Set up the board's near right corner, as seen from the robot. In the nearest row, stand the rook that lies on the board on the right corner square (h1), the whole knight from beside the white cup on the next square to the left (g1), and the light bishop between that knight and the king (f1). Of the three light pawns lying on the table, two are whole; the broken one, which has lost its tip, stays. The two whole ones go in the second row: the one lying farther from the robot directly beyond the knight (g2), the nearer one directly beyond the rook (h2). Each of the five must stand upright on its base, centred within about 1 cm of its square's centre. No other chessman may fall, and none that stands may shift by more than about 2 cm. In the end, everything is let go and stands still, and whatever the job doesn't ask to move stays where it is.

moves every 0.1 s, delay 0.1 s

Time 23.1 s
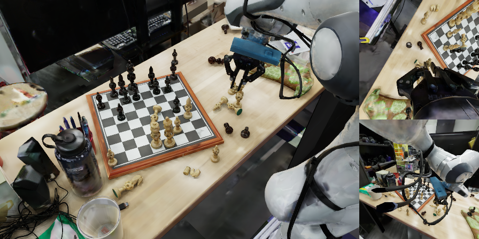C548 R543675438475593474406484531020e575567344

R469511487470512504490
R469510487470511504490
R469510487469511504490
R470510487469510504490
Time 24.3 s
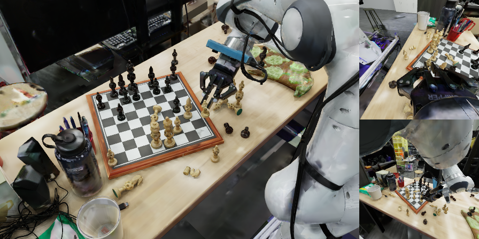C548 R520681424452555431417498556020e573577372

R491509496490501497490
R495510497491501497490
R496512498492501496490
R496514498492501496490
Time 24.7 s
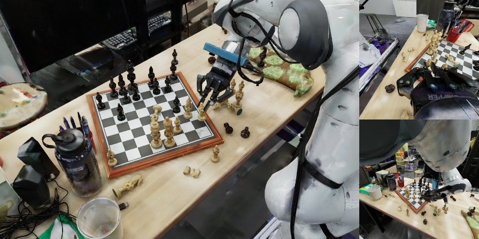C548 R519682423451552430418499557020e573578374

R495515498492501496490
R495516498493501496490
R495515499493501496490
R495513500494501496490
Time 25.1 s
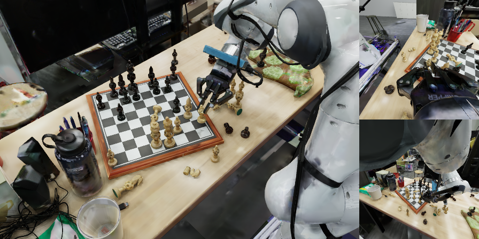C548 R518684423451551429418500557020e573579375

R495511501495501496490
R495509501495501496490
R495509501495501496490
R495509501495501496490
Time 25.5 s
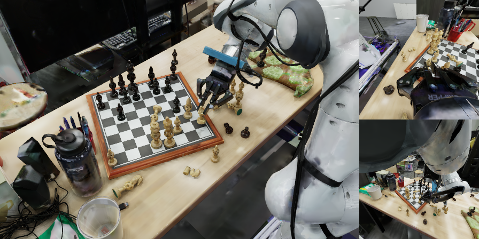C548 R518685423451550429418501557020e572579376

R496508501496500497490
R498506501497500498490
R500503501
hold
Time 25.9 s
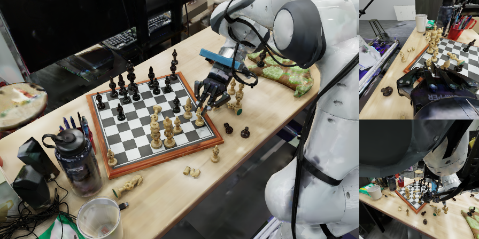C548 R517687423452549427418505558020e572581378

R503498499
R503497498
R503497498
R503497497
R503497497
R503498497
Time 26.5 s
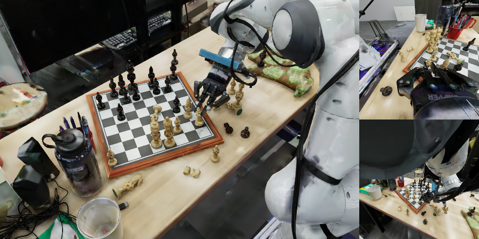C548 R516687423452549427418505558020e572581379

R503498498
R502498498
R502499498
R501499498
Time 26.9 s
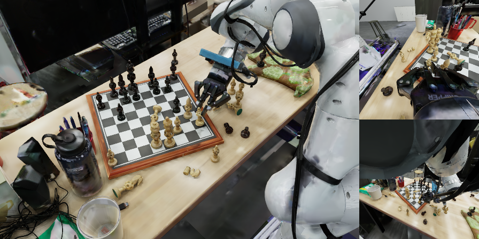C548 R517687423452549427418506557020e572581379

hold
hold
R500501498
R500501498
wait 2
